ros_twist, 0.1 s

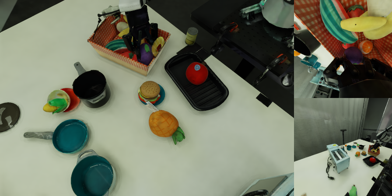R 480 -234 76, 17 47 -87, -98 4 -17, 55. Camera 791 121 650, -30 -34 -89, -74 67 0

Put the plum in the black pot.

twist: {linear: {x: -0.033, y: -0.090, z: 0.164}, angular: {x: 0.00, y: 0.00, z: 0.00}}
gripper: {position: 0.015}
